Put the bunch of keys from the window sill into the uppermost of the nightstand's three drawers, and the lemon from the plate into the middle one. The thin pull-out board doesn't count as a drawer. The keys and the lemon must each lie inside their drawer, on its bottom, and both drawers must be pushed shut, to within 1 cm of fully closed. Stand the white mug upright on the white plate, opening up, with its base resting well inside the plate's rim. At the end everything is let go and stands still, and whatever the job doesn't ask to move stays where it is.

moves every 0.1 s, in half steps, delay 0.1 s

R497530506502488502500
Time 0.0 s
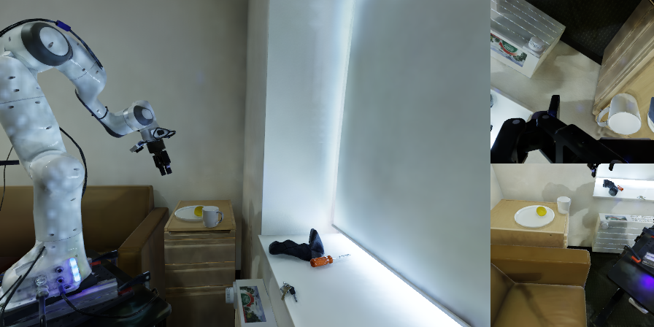C507 R410552528532595497445521581083e353446424

R493560509501474504500
R490574511503468507500
R490590511503464507500
R492594511503460507500
R494586511503462507500
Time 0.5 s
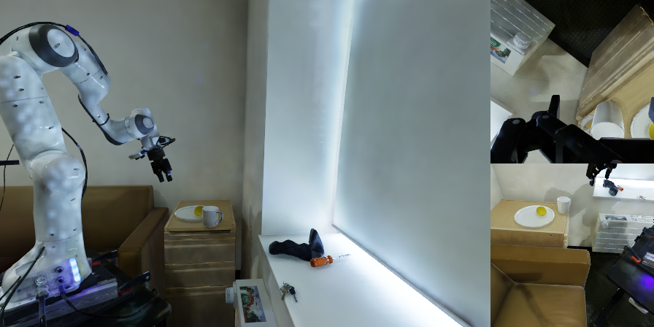C507 R409564530529596504432517571083e357446428

R492588511503460507500
R492590513503458507500
R492584513503460505500
R492588515503460507500
R492592515503458507500
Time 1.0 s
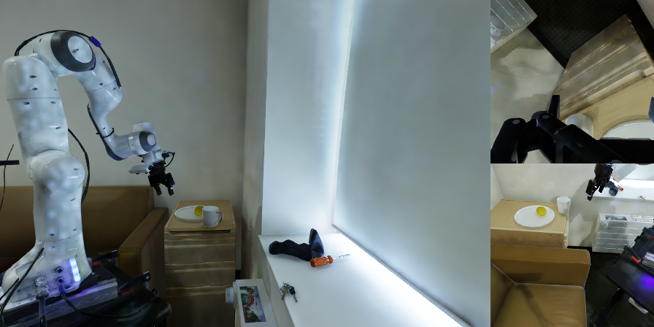C507 R406580532522597512416513553083e365447436

R494586515503460507500
R496590514505460507500
R496594516505458507500
R498586514505462507500
R496592516505462509500
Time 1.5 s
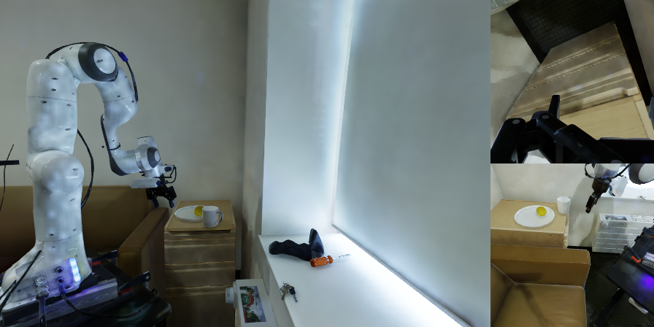C507 R404596533515597518405509531083e377450447

R496592524505460509500
R498586528505462509500
R497590532505460509500
R495596536505458507500
R495590534505460507500
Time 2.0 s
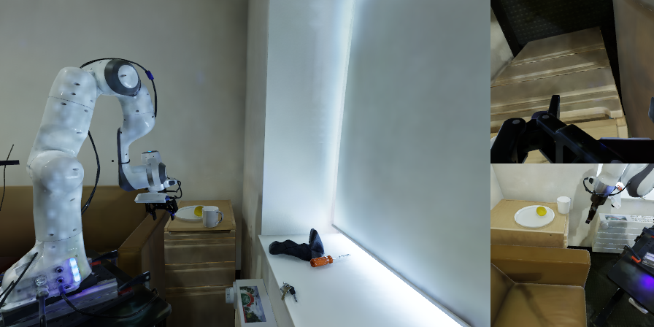C507 R402609534506597522401503512083e389458458

R493594535508474503500
R494596538510486501500
R492600539510494498500
R491582535509498497500
R488584539509500497500
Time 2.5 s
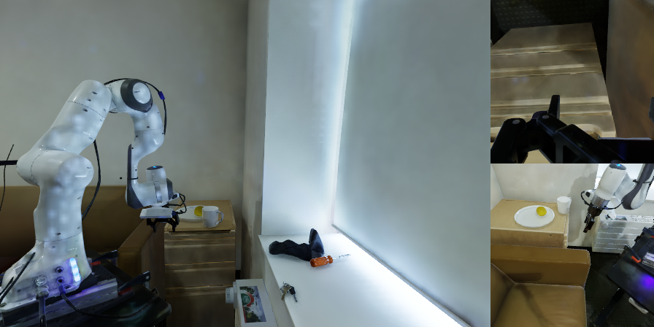C507 R400627538500596527400501499083e389472477

R494586540510504498500
R500590538512506498500
R503580531511504496500
R506574529509500495500
R508564528509500495500e487574543
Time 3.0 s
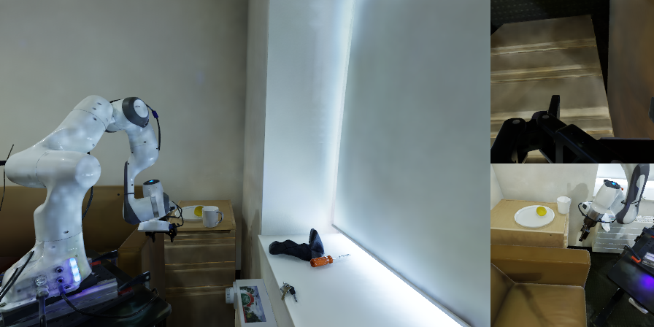C507 R397640542501595531400501502083e380485491

R510552528509500495500e497562532
R506544525509500497500
R503536523508498499500
R503528521506498499500
R503524519506498499500
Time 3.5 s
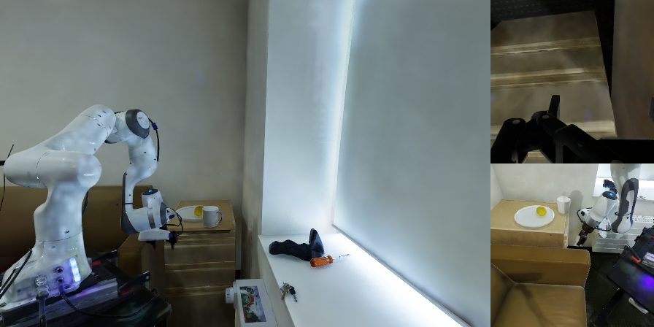C507 R398649544503594534400502503083e378495497

R503522519506500499500
R502520516506500499500
R500520516506500499500e513524506
R500516514e516518504
R498510514
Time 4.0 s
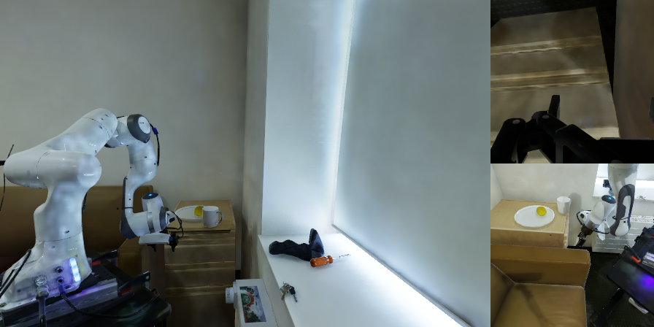C507 R397654546504593536400502504083e378500499

R502504510
R507500509
R509500509
R507500509
R505500507
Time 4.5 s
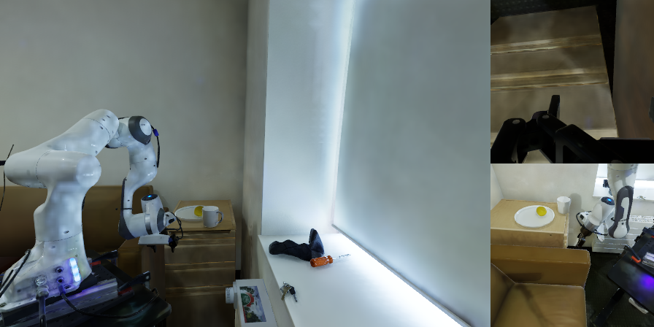C507 R397654546504593536400502504083e378501499

R501502504
hold
hold
hold
hold
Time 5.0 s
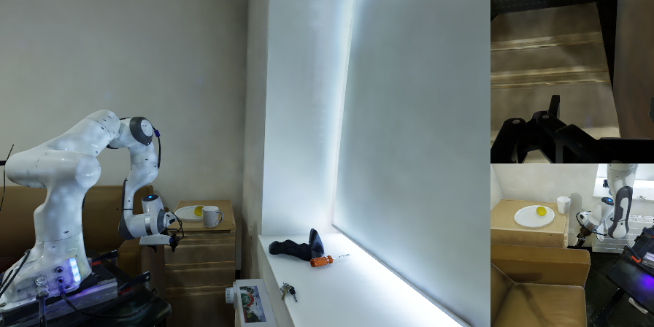C507 R398654547503593537400502504083e380501499

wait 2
R502502516
R503506533502498498500
R503510545
R504514551502500500500
R506518554e522520501
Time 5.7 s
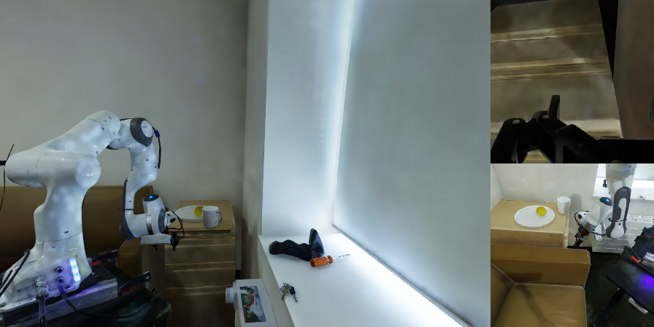C507 R398654553503592540400503502083e380503499

R506520554502502500500
R507516546
R505514535e518514499
R502512527e516508498
R500508524
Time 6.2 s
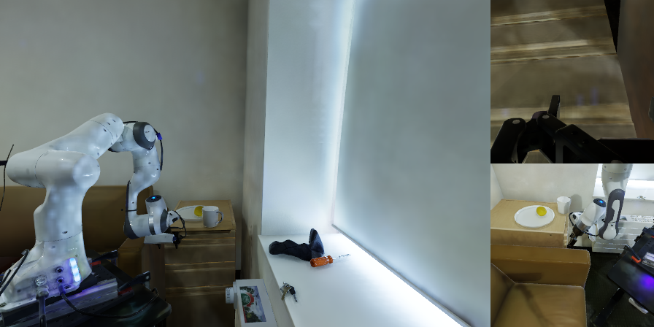C507 R398656561504591542400502503083e382505500

R501506522
R503504523
R501506522
R501506522
R509504522
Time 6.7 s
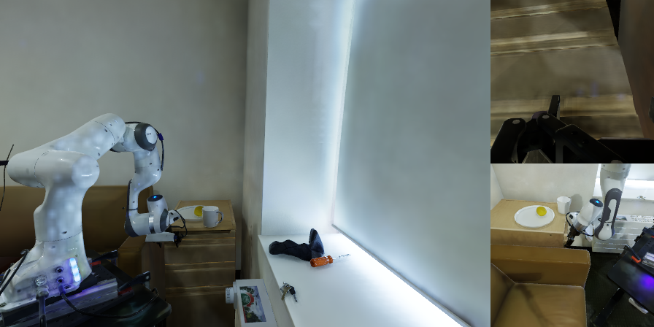C507 R398657564504591541400502503083e383506499

R517500521
R523498520498498498500
R529496521
R532494519501496496500
R531492521
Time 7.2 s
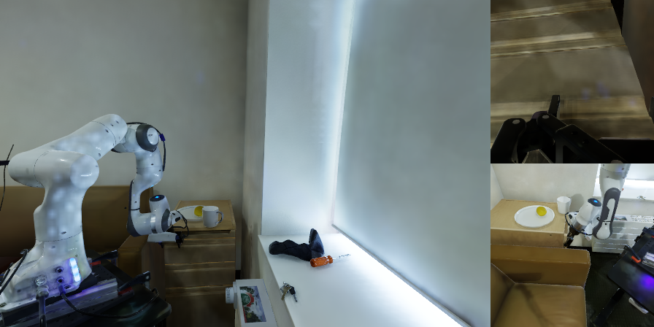C507 R401658565504591540400503504083e385507499

R535492521501498494500
R541492522
R549492524501500492500
R557492525501500492500
R565492526501500492500
R573490527501500490500
R575490513500500490500
R577490499498500490500
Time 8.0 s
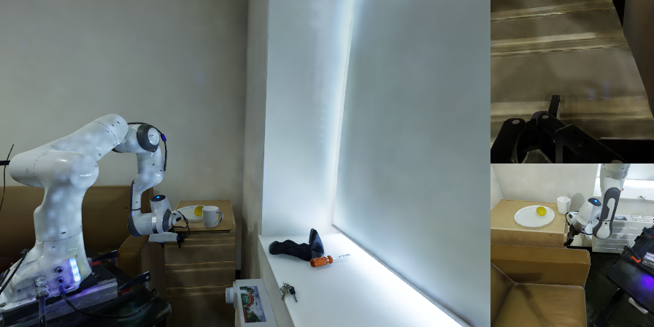C507 R401658565504591540400503503083e386506499

R577490485496500489500
R579490471494500489500
R582490456490502488500
R582488442488502488500
R586488414482502487500
R587488390476504486500
R590486370472504486500
R588486386476504486500e513450478
R589486382474506486500e511448477
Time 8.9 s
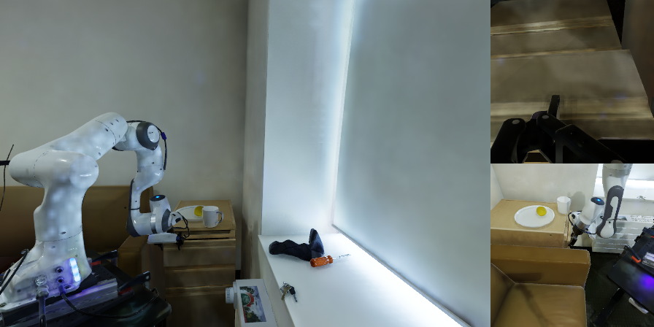C507 R402658557504593536400503502083e386504498

R589484380472506486500
R590484372468506487500
R591484364466508487500
R588484386472508488500
R588482386474508488500
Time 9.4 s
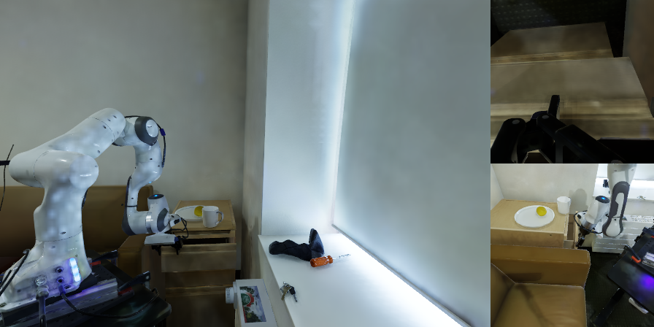C507 R404658544506596526400505502083e386499496

R587482408478508487500
R587482408478508487500
R587482408478508487500
R586482410478508487500
R586480416480508487500
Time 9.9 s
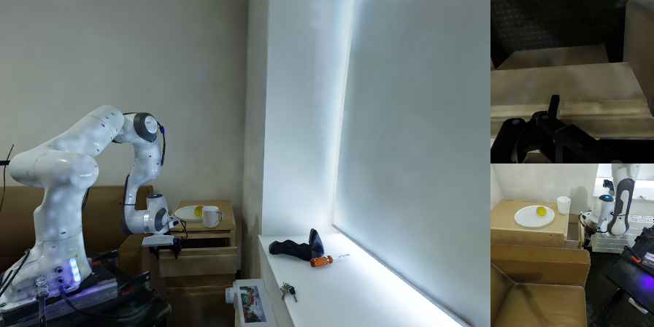C507 R405658532506598519400506502083e387496495

R584480424482506487500
R583480430484506487500
R583482436486506488500
R584480440488506486500
R584480442490506486500
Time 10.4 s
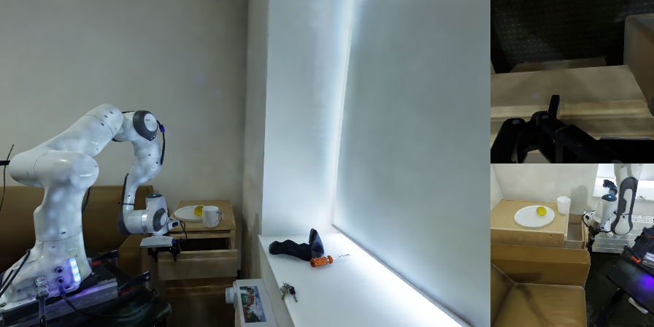C507 R405658526507599515400506502083e387495494

R584480442490506486500
R583482446492506487500
R582482454492506487500
R581482462494506487500
R580482466494506489500
